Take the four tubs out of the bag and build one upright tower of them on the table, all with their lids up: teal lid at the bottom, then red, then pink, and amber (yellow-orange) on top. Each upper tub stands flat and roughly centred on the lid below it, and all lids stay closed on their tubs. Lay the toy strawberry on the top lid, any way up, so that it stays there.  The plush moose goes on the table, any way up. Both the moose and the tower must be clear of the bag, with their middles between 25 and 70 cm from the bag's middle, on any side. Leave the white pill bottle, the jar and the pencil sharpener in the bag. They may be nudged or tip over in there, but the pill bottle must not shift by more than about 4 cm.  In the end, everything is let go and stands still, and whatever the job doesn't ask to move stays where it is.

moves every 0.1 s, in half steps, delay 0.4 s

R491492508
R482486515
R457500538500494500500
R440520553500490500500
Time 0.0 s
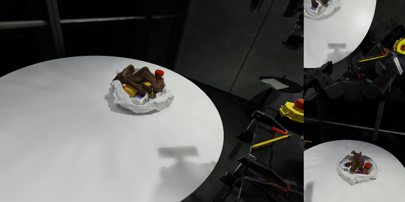C534 R566504351501600497599499515085

R416546573500476500500
R407558580500468500500
R403570585499450502500
R403572585499442502500
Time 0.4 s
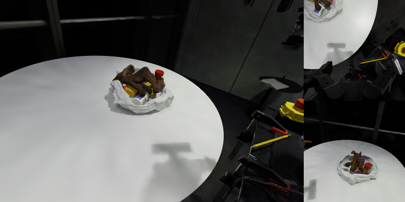C534 R563502354501600498599499516085

R406576584499432502500
R404580584500432500500
R406582582500432500500
R405584580500432500500
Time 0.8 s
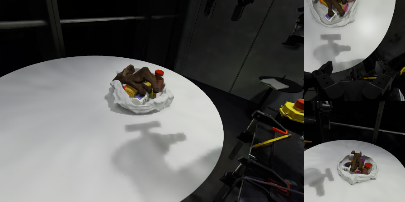C534 R545513370501600499592500539085

R408584578500432500500
R410586579500432500500
R412590578500438500500
R412592578500444500500
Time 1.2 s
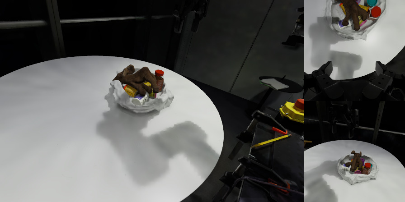C534 R527527386501600499567500574085

R417594571500460500500
R422596567500470500500
R447584545500486500500
R465570528500492500500
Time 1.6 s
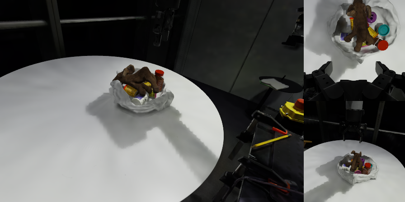C534 R511542401500600500532500595085

R487540508
R493520502
R501506496
R501504496
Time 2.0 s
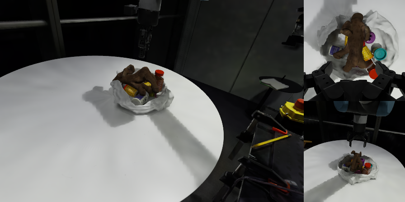C534 R498558412500600500515500599085

R501504498
hold
hold
hold
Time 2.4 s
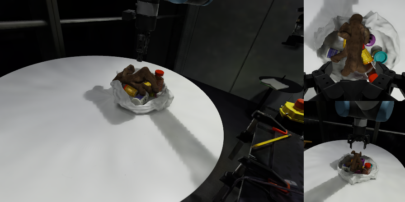C534 R497561413500600500515500599085

hold
R496526499
R494550500
R489576501
R489584502
R494584500
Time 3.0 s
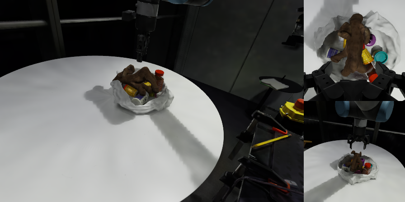C534 R497562413500600500515500599085

R498578499
R503558499
R501546498
R503524499
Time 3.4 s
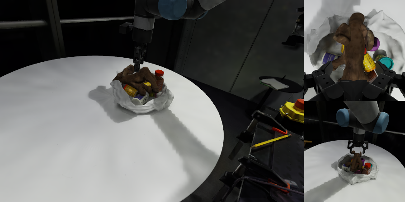C534 R495574413500600500514500599085

R503514499
R503504499
hold
hold
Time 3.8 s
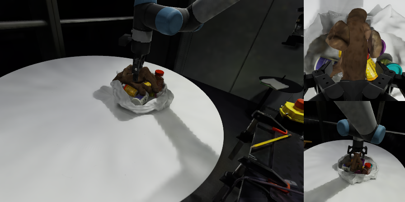C534 R495584413500600500514500599085

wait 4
R500500500498500499460
R500498500498500499460
R499498502500500500460
R501498503500500500460
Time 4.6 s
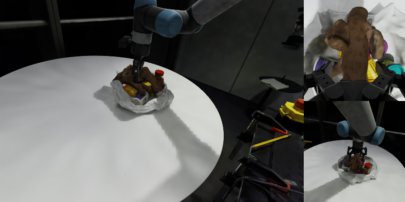C534 R495585413500600500514500599085

R501498503500500500460
R500496500500500500460
R500478500500500500460
R500460500500500500460
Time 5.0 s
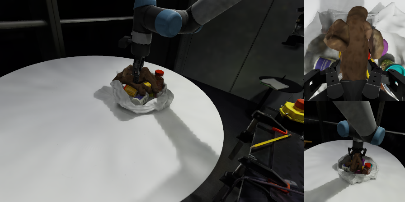C534 R495585413500600500515500599049

R500432500
R497414501
R486410491
R473418480
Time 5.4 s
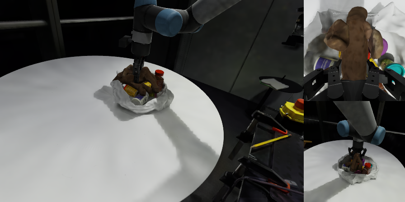C534 R495584413500600499515501599045

R444436453
R421448433
R397472410
R388488401
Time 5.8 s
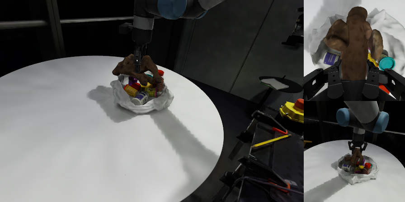C534 R495571412501600499515501599045

R383512397
R385526397
R388542401
R392548402
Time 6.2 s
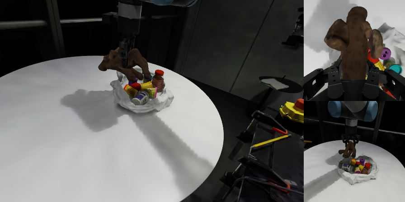C534 R481564400500600499515500599045

R403556412
R411558419
R427562435
R436560445
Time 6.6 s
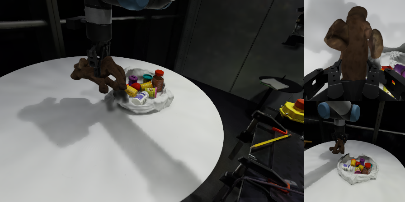C534 R460569381500600500515500599045

R458560462
R471558473
R487548487
R492538493
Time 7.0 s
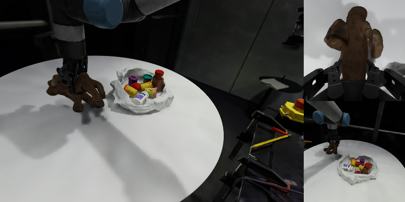C534 R445580368500600500515500599045

R497518497
R497508497
R497500497
R497500497
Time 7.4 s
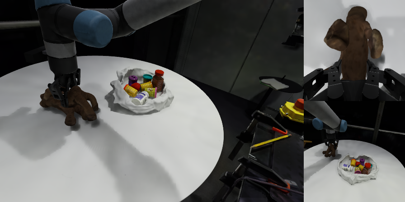C534 R441590364500600500515500599045

R499500497
R499500497
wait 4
R499500497500500500540
R499500497500500500540
R500500500500500500540
R500500500500500500532
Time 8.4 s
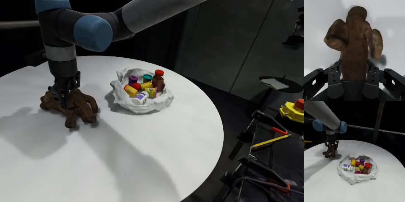C534 R440591364500600500515500599045

R500474500500500500520
R500446500500500500508
R502420505
R504410508
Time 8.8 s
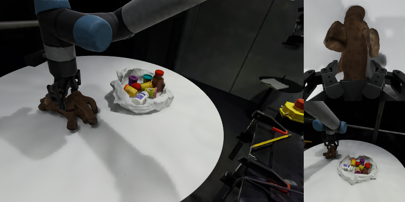C534 R440591364500600500515500599071

R527414532
R549422555501504503500
R582438587501512503500
R598446603502518501500
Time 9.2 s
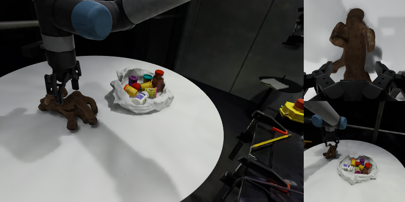C534 R441583364501600499514501599085

R612460618500526500500
R611466620500530500500
R613478621501532503500
R611482620502532501500
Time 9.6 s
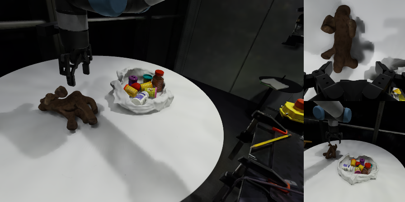C534 R451571374500600500518500598085

R611492620502534501500
R611496622500534500500
R611506620502532501500
R611510622502530501500
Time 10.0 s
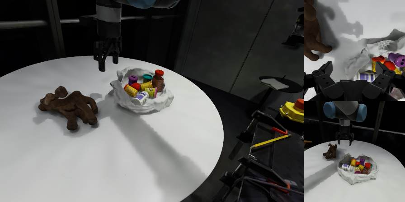C534 R471567395500600499536500593085

R604524616502522501500
R599534612500516500500
R572546580500508500500
R547548554
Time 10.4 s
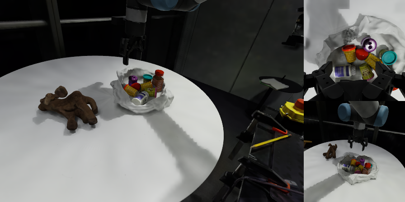C534 R490568417500600500554500584085

R520530522
R511514510
R504500501
R504500501
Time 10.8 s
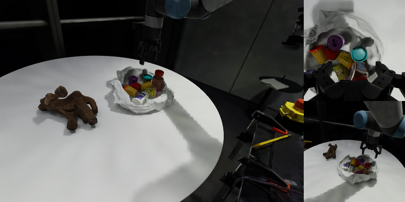C534 R506574434500600500562500579085

R504500501
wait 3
R501516503500500500478
R499536502500500500478
R499558502500500500479
R500566500500500500495
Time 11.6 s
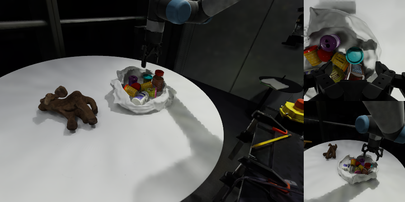C534 R507577436500600500562500579085

R501564498
R501558496
R501546496
R501538498
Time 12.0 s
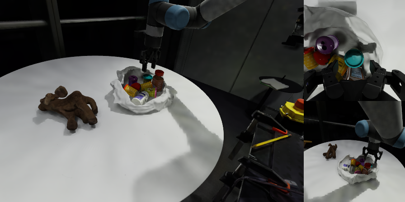C534 R507583437500600500562500579062

R501522498
R501512498
R501504498
R501504498
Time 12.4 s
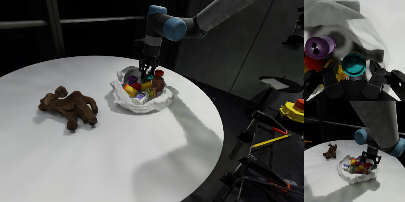C534 R507592437500600501562500579062

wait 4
R500500500499500497460
R500500500499500497460
R500500500500500500460
R498500499500500500460
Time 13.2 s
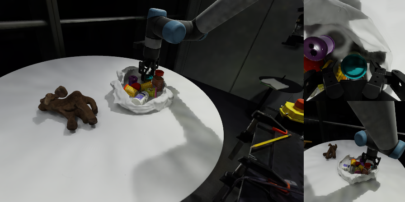C534 R508594437500600500562500579062

R499480497500500500460
R501460498500500500460
R500422500
R497396501500502500490
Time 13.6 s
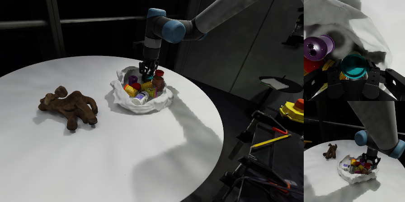C534 R508594437500600500562500579047

R497376501500508500490
R497374501502512501490
R498390482502518501490
R495406466502520501490
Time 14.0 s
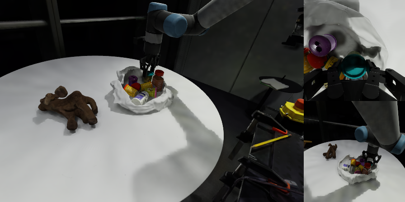C534 R508587436501600499562500578047

R494434426502530501490
R493452396502536501490
R496480361502548501490
R498496351502556501490
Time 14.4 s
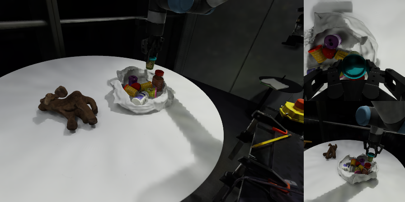C534 R508567435501600499568500573047

R502516344504562501490
R504524345502562501490
R510534347502560501490
R511536350502560501490
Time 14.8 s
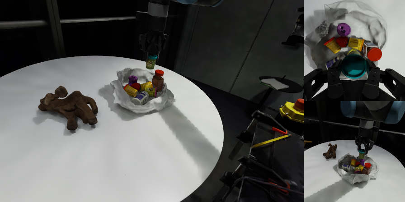C534 R508561415501600499584500553047

R516544353504558501490
R518548354502556501490
R519552369501544503490
R518552377501534503490
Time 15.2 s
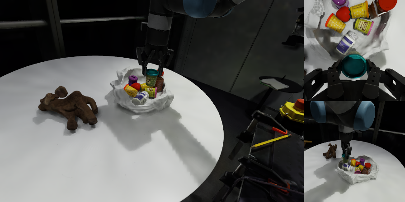C534 R509568387501600499599499517047

R517554400502520501490
R517554413500514500490
R513554443
R510554459
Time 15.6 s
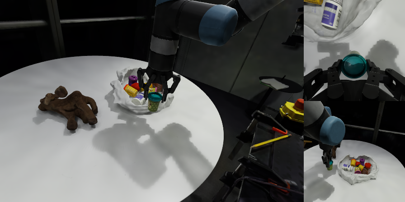C534 R513578361501600500599499484047

R502546482
R501540490
R498520499
R499508497
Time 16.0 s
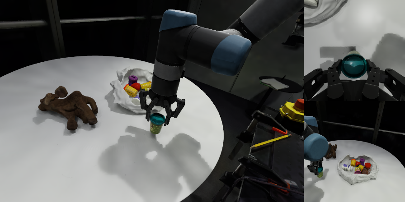C534 R516588347501600500597499476047

hold
hold
hold
hold
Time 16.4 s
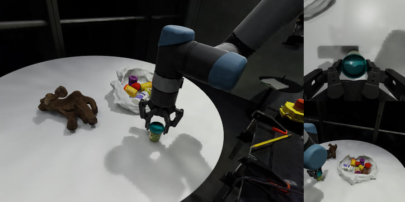C534 R516594346501600500597499476047

R498498499502500501519
R497498501502500501519
R499498502502500501519
R500498500500500500513
R500472500
R499448502
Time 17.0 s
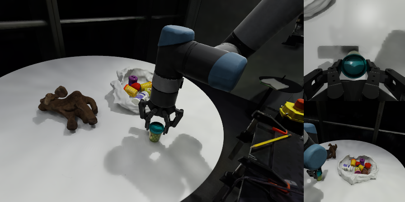C534 R516594345501600500597499476050

R491430520500506500500
R481430538500510500500
R460430579499540497500
R448432609497566497500
